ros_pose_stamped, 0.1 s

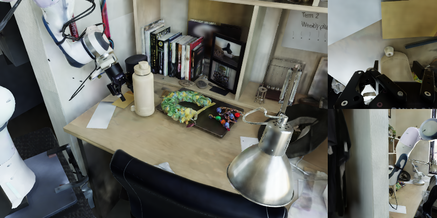R 540 206 69, 24 -47 -85, 91 40 4, 76. Camera 124 -683 683, 46 67 -58, 82 -57 0
pose: {position: {x: 0.5397, y: 0.2061, z: 0.0686}, orientation: {x: 0.529, y: 0.802, z: -0.137, w: 0.241}}
gripper: {position: 0.0761}

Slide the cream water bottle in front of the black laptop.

pose: {position: {x: 0.5489, y: 0.2048, z: 0.0595}, orientation: {x: 0.528, y: 0.796, z: -0.137, w: 0.262}}
gripper: {position: 0.0759}
